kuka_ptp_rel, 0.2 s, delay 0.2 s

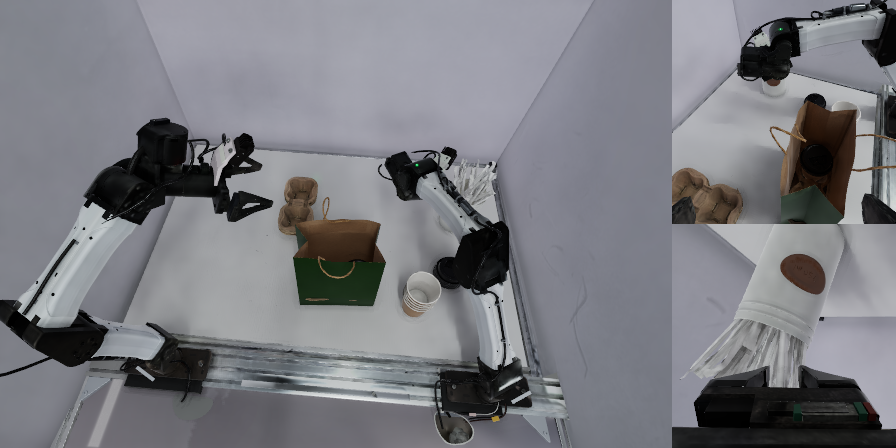R joints 28 135 126 -73 62 58, 494 -304 200, 48 -75 -47, 68 65 -34, 24. L joints -26 77 98 -51 37 19, 269 153 437, 35 -85 -41, -92 -38 1, 93. Camera -163 -13 986, 54 2 -84, 8 -100 3

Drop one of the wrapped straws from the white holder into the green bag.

R: PTP_REL {A1 -1.04, A2 -0.58, A3 -2.03, A4 3.51, A5 -0.38, A6 -2.41}
